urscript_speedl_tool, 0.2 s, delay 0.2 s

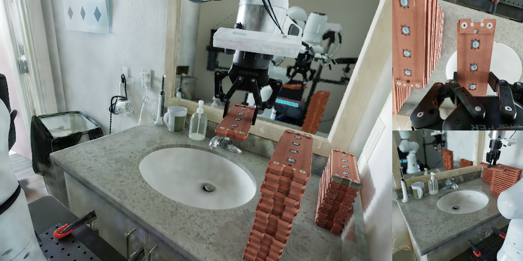R 115 141 446, 0 100 4, -94 -1 35, 61. Camera 401, 4 38 92, 99 -11 0

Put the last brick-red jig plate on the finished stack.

speedl(in_tool([0.064, -0.155, 0.026, 0.00, 0.00, 0.04]), a=5)
rq_move(195)
